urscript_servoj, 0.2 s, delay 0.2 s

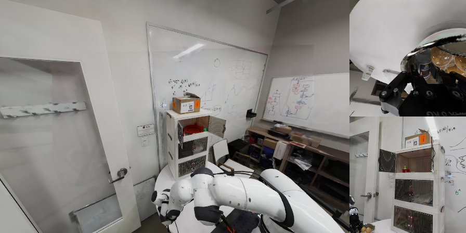R joints 53 87 -23 -72 -1 129 127, 505 214 66, -5 -60 -79, 98 11 -14, 35. Camera -11 518 1118, 83 -46 -31, -49 -87 -2
servoj([0.9165, 1.5155, -0.4051, -1.2585, -0.0244, 2.2520, 2.2243])
rq_move(152)

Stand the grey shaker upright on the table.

servoj([0.8525, 1.1985, -0.3356, -1.6007, 0.0023, 2.3750, 1.9965])
rq_move(255)
